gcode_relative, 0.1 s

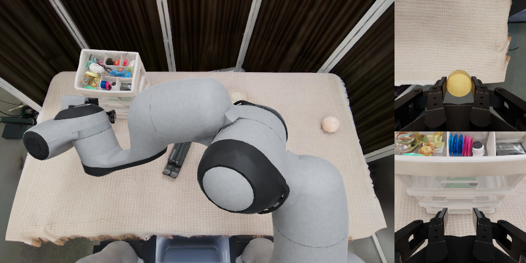R 503 297 154, 64 -7 -77, -11 -99 0, 38. L 285 552 278, -1 -1 -100, -100 1 1, 37. Camera 144 -36 845, 37 0 -93, -2 -100 -1

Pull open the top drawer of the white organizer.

T1 G91 G1 X0.5 Y0.1 Z-0.8 A0.0 B0.0 C0.0 S37.9
T2 G91 G1 X0.0 Y0.0 Z0.0 A0.0 B0.0 C0.0 S0.1
